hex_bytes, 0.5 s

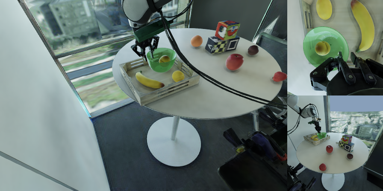R -3 352 615, 15 98 9, -89 17 -42, 32. Camera 448, -6 71 70, 100 8 0

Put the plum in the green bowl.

8F524271877779080C1C1
